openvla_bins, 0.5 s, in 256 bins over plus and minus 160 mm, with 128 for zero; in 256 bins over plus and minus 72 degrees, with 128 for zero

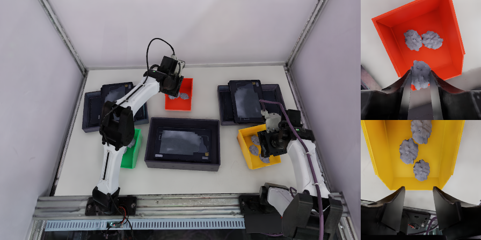R 358 129 913, -6 18 98, 97 -22 10, 51. L -33 -132 1081, 26 -4 96, 91 33 -23, 30. Camera 953, -3 -52 -85

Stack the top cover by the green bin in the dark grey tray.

128 128 128 128 128 128 154 126 128 128 128 128 128 148
